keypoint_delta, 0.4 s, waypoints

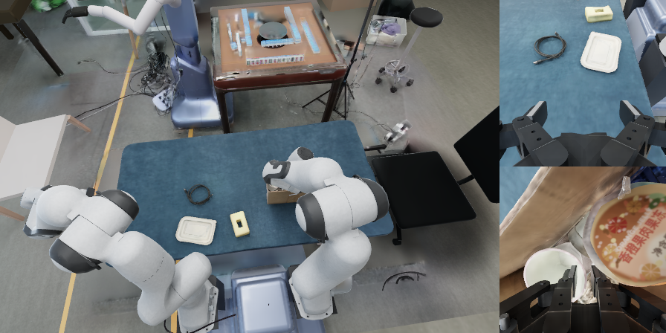R 126 1139 557, -21 97 7, 75 21 -63, 18. L -596 1037 387, 70 71 9, 13 0 -99, 85. Camera 1233, -2 86 50, 100 3 0

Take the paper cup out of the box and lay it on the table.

R498500500503501498497499504 L500500500501500496500500504
